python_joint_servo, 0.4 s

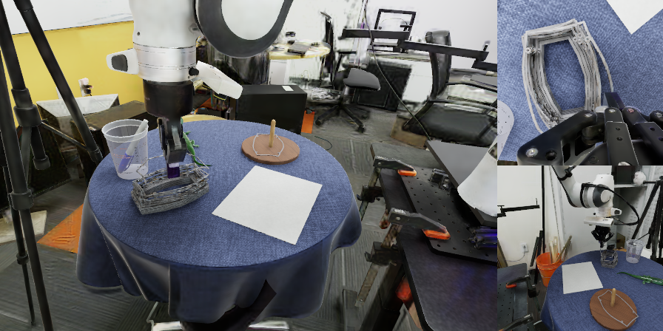R joints -12 36 26 -108 -23 140 -10, 623 142 90, 2 2 -100, -58 82 1, 2. Camera 413 556 378, 15 -84 -52, -98 -21 6
arm.servo_j([-0.207, 0.635, 0.449, -1.881, -0.393, 2.441, -0.172])
arm.gripper.move(0.002)

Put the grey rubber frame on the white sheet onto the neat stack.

arm.servo_j([-0.188, 0.684, 0.429, -1.830, -0.411, 2.418, -0.163])
arm.gripper.move(0.000)
